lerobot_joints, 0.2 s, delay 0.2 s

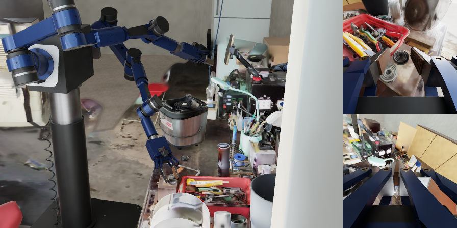R joints 19 52 -82 80 29 20, 616 27 515, 64 63 -44, 76 -60 25, 0. L joints 16 121 -17 139 -14 128, 512 -234 95, 55 -61 -57, -75 -67 0, 42. Camera 857 -1698 969, -21 90 -37, 97 23 0
{"right_j1.pos": 18.7, "right_j2.pos": 51.8, "right_j3.pos": -82.3, "right_j4.pos": 79.7, "right_j5.pos": 28.9, "right_j6.pos": 20.3, "right_grip.pos": 0, "left_j1.pos": 15.6, "left_j2.pos": 120.7, "left_j3.pos": -17.0, "left_j4.pos": 139.2, "left_j5.pos": -13.8, "left_j6.pos": 127.6, "left_grip.pos": 55}

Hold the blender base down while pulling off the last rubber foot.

{"right_j1.pos": 18.7, "right_j2.pos": 51.8, "right_j3.pos": -82.3, "right_j4.pos": 79.7, "right_j5.pos": 28.9, "right_j6.pos": 20.3, "right_grip.pos": 0, "left_j1.pos": 14.1, "left_j2.pos": 120.6, "left_j3.pos": -17.0, "left_j4.pos": 138.9, "left_j5.pos": -13.8, "left_j6.pos": 127.8, "left_grip.pos": 56}
